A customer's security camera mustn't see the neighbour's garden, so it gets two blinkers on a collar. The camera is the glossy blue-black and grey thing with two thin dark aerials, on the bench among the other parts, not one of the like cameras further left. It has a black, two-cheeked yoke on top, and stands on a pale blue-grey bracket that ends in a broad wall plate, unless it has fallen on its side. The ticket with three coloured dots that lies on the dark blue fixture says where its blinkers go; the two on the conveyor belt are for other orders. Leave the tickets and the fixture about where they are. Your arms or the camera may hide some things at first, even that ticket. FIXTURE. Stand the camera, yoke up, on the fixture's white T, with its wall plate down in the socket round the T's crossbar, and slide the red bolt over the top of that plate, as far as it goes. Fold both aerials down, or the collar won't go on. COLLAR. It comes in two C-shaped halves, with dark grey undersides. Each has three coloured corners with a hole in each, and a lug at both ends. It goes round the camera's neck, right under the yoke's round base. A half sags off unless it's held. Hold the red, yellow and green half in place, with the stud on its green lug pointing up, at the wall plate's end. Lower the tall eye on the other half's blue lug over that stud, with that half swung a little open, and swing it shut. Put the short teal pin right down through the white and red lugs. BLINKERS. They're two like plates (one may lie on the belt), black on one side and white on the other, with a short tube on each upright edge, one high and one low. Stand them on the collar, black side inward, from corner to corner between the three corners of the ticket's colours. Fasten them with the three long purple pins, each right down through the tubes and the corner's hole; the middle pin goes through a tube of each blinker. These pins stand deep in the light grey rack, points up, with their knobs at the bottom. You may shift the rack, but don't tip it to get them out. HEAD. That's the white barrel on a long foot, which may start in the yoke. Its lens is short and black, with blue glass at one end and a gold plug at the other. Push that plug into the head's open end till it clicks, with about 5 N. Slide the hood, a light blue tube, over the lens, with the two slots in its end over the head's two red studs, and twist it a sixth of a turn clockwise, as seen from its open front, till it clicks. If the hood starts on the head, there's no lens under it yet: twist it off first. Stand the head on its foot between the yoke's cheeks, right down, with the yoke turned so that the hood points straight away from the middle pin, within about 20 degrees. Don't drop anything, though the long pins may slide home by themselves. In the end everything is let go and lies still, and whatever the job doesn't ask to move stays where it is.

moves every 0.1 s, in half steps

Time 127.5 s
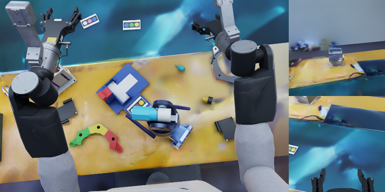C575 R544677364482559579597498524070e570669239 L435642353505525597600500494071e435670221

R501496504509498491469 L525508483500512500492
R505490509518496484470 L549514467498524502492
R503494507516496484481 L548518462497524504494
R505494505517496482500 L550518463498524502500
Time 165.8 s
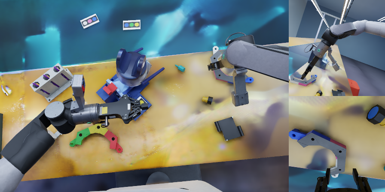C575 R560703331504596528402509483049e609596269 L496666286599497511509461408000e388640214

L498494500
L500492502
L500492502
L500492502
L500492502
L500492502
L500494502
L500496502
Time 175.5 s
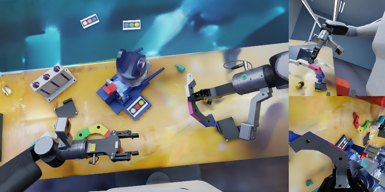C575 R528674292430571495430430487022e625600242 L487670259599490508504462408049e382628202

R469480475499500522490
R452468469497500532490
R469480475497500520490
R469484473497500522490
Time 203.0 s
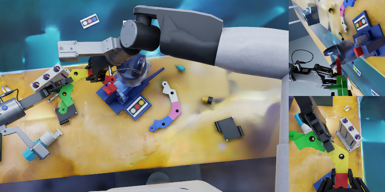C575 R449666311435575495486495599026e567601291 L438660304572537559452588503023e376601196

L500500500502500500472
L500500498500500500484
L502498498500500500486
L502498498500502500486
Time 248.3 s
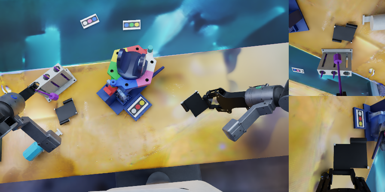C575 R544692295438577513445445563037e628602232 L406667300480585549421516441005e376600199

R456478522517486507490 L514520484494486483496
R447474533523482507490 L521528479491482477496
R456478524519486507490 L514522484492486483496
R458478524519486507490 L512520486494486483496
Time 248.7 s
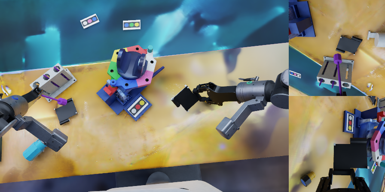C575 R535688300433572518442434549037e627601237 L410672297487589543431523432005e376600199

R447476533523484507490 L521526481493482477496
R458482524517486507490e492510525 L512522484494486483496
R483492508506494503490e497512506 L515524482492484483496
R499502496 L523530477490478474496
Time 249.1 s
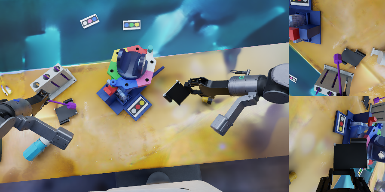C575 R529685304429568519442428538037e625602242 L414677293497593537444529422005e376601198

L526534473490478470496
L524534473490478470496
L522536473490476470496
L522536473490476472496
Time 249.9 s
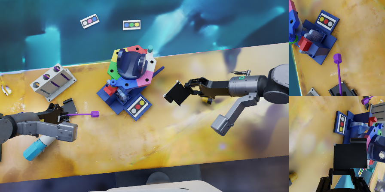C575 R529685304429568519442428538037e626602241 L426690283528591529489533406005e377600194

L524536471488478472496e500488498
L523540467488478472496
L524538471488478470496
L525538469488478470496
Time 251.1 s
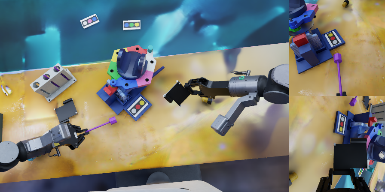C575 R529685304429568519442428538037e626602241 L439706271560573532538509408005e376600198

L508512489495492491496
L508512489495494491496
L509510491497494492496
L507512491497494492496
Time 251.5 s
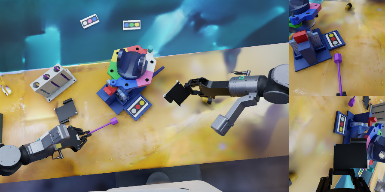C575 R529685304429568519442428538037e626602241 L441708270563570534543505410005e376601200

L507508491497496493496
L503506494
hold
hold
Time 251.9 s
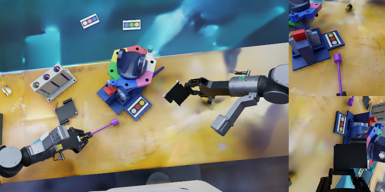C575 R529685304429568519442428538037e626602241 L441709269564569534545502411005e376601201

hold
L500506500503500496496
L500512500505498495496
L499518496503498494496
L501518496503500494496
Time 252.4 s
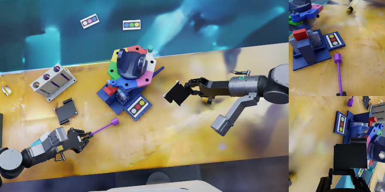C575 R529685304429568519442428538037e626602241 L441711269566565537546503411005e376602204

L500512498
L501512496
L500512498
L500510498
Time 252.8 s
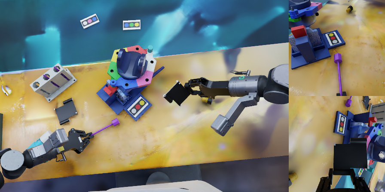C575 R529685304429568519442428538037e626602241 L441714269567565537546504411005e376603206

hold
hold
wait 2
L500500500500500498514
L500500500500500498514
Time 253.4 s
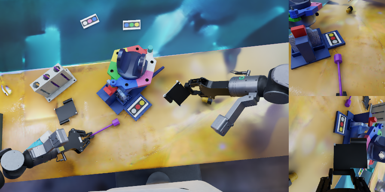C575 R529685304429568519442428538037e626602241 L441714269567564537546503411011e376604207

L498500500500500500511
L500500500
hold
hold
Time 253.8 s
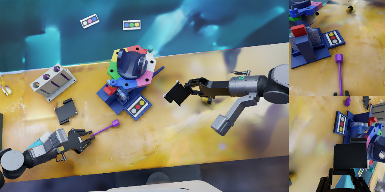C575 R529685304429568519442428538037e626602241 L441714269567564537546503411018e376604207

hold
hold
hold
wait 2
L481480489500500500511
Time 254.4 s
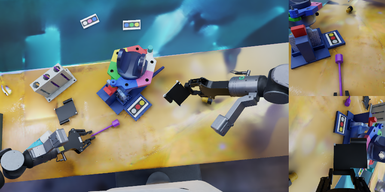C575 R529685304429568519442428538037e626602241 L441714268568564536545503411019e376603206

L465460479500500500511
L480446509504500503507
L509440538506502503500
L524442544506504501500
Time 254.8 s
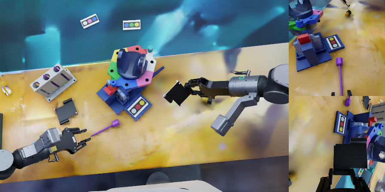C575 R529685304429568519442428538037e626602241 L440704269567565536544504410028e376600197

L526446544506504501500
L532446547506506503500
L535444550506506503500
L522464531504504501500
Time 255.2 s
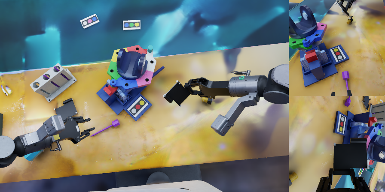C575 R529685304429568519442428538037e626602241 L445695277567565535541507409028e376600197

L522464531504504501500
L527458540504504503500
L537444550508508501500
L522464529506506501500
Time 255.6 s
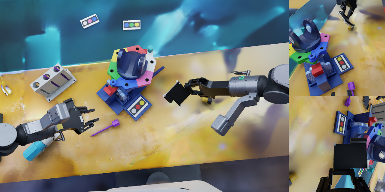C575 R529685304429568519442428538037e626602241 L451687284568565534538509408028e376600200

L520464529504504501500
L527456538504504503500
L538444548506506503500
L524464530504504501500
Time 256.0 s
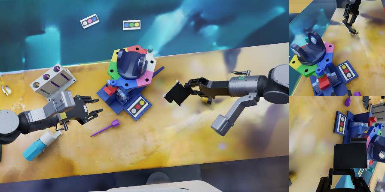C575 R529685304429568519442428538037e626602241 L456680290568565534535511407028e376601204

L522464529506506501500
L527456538504506503500
L534444547506506503500
L522464531506504501500
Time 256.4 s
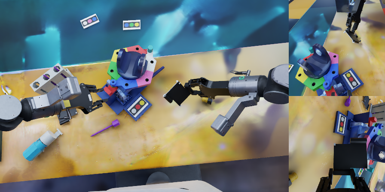C575 R529685304429568519442428538037e626602241 L461672297568566533532514406028e376601211

R483466520515506506490 L529456538506506503500
R468434540529512512490 L540438556504506503500
R461420545534514515490 L553418570508510503500e510506572
R461422547534514515490 L551418570509510505500e514506575
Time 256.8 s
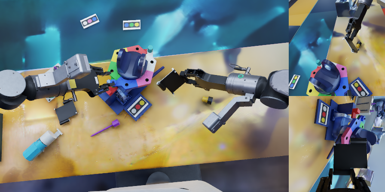C575 R524675311427558535450419529037e626602239 L468662306568567531527516405028e376601220

R461430545534512515490 L553422566508508503500
R462436543534512515490 L553422566508510503500
R465452533527510512490 L544428561508508503500
R468464526523508509490 L537438552506506501500
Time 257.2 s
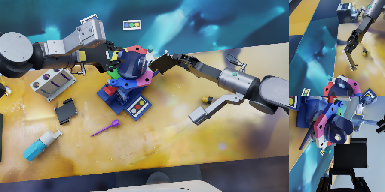C575 R516661321426538556461409512037e625603241 L479647320568567529521521404028e381599237

R470468526523508509490 L534446545506506501500
R480484511511504506490 L520464529
R480490511511504506490 L520464529504502503500
R478482525519508509490 L527456538502504502500
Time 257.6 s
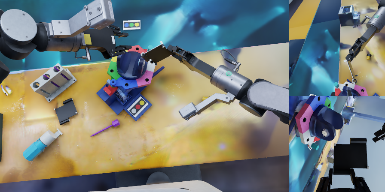C575 R512655326428526564467406502037e624604246 L484640326568567529517523404028e385597244

R472482524519506509490 L534444543504506501500
R482492516512504504490 L520462529
R481492520515506506490 L508482511e506504511
R478484529521508509490e479530535 L500494502e502508502
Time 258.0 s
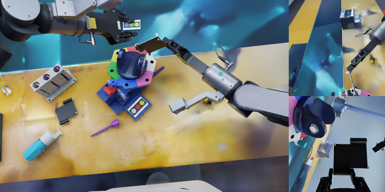C575 R508652331430514570472404491037e620606253 L487634331569567529516525404028e389595250

R474490525519506507490e477532535
R484498514509504505490
R486500510507504505490
R488494516511504506490
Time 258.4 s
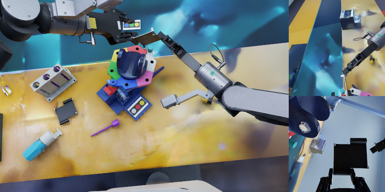C575 R505650334432504573476404483037e617611258 L488634331569567528515525404028e389596250

R486498514510504503490
R488498512510504503490
R486496510510502503490
R490498511508502503490
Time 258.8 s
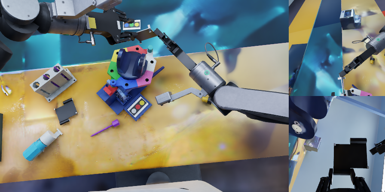C575 R503650336434498575478405478037e614614262 L487633331569567529516525404028e389596250

R490496513508504503490
R493498509506504503490
R493500503
hold
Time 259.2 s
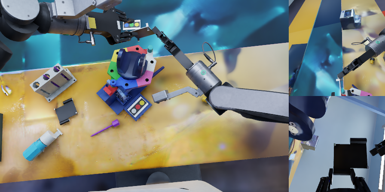C575 R502649338435495576479405475037e612616263 L487633331569567529516525404028e389596250

hold
hold
L513514506
L525526510
L527528508
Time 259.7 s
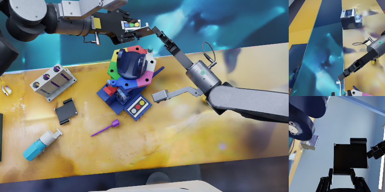C575 R502649338436494576479406475037e612616264 L490636332569567529516525404028e390597252

L521524507
L517520507
L516518504
L512514504
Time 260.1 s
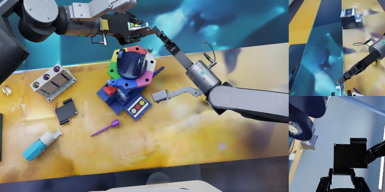C575 R502649338436494576479406475037e612616264 L493639334569567529516525404028e392598254

L510512503
L512512504
L512512504
L512512502
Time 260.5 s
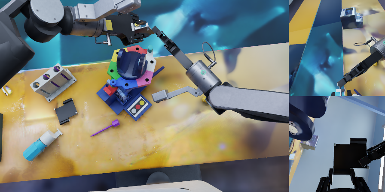C575 R502649338436494576479406475037e612616264 L495642335569567529516525404028e393599256

L506508501
L504504501
hold
hold
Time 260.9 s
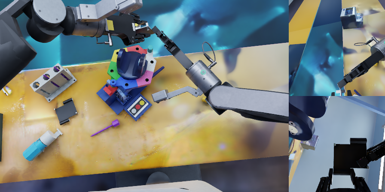C575 R502649338436494576479406475037e612616264 L495642335569567529516525404028e394599256

L502502498500502500472
L502502498500502500472
L500500500500502500484
hold
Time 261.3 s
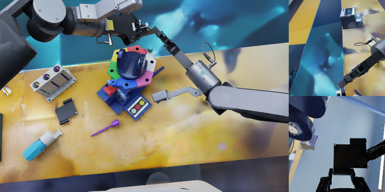C575 R502649338435494576479406475037e612616264 L495642335569567528515525404003e394599256

hold
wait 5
R502500500500500500514
R502500500500500498514
R502500500500500498512
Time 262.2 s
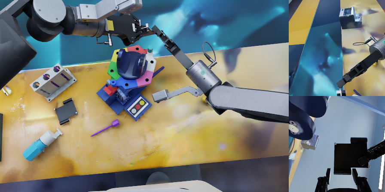C575 R502649338436495576478406475048e612615263 L495642334569567527514524404003e394599257

hold
hold
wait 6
R510502485 L488498516
R522502473 L473498531
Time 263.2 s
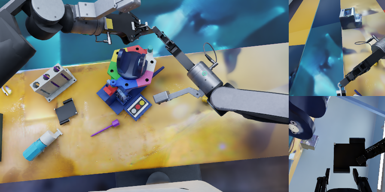C575 R503649336435494576478406474050e613615262 L494642336569567527514525404003e395599258

R526504473 L472508555493496507498
R523506479 L482518566486496512498
R519504480 L490518571484496512498
R514504486 L491514549489496508498
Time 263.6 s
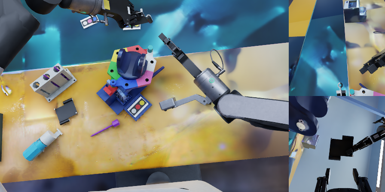C575 R507650332435495576478406475050e616614258 L491645348564573523515517403003e403596265

R507502495 L486528542486494512498
L480546544479494517498
L480544544481494518498
L480550515486492516498
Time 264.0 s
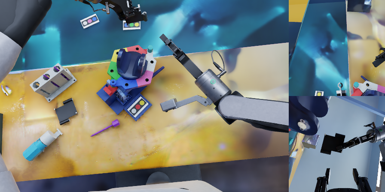C575 R508650331435495576478406475050e616614258 L488653355556582515517507402003e413595272

L477562491485492518498
L477568478483494518498
L488544484488496510498
L490532482493496507498
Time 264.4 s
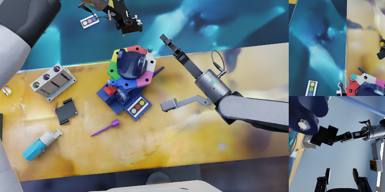C575 R508650331435495576478406475050e616614257 L484662353547588510521500402003e416596273

L489532476493498505498
L490534472493498505498
L491528478495498505498
L495522481
